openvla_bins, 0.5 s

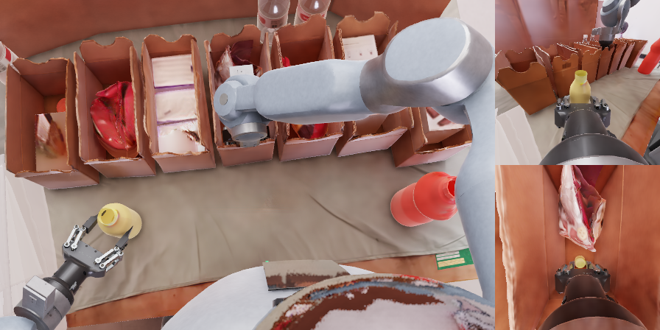R -3 -37 1171, 0 22 98, 99 -10 2, 35. L -258 112 1076, 42 -61 67, 87 49 -10, 62. Camera 1170, 0 -19 -98

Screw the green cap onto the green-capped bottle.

128 118 84 128 128 128 48 136 125 114 128 129 130 110
